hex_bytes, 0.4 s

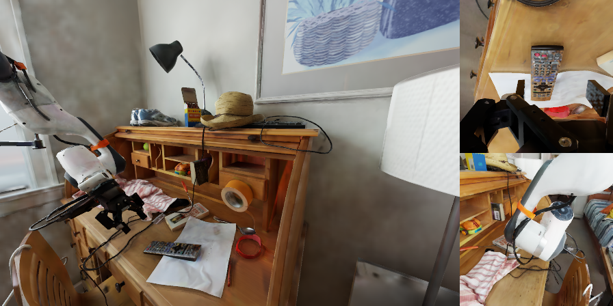R -325 343 457, 66 74 -13, 19 0 98, 69. Camera 435, 0 19 98, 100 -1 0

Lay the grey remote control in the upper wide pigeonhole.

81C7EAA337F37BD7F4381
